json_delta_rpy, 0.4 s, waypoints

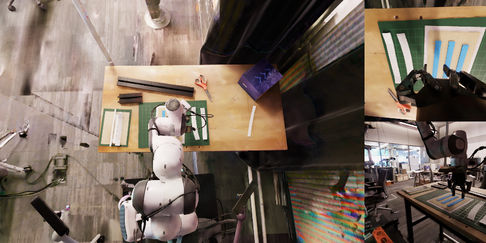R 527 -46 51, -1 -3 -100, 2 100 -3, 51. Camera 225 -60 1308, 24 -1 -97, -3 -100 0

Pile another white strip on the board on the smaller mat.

{"arm": {"position": {"x": -4.5, "y": -150.1, "z": -8.8}, "rotation": {"roll": 1.5, "pitch": -0.5, "yaw": 2.5}}}
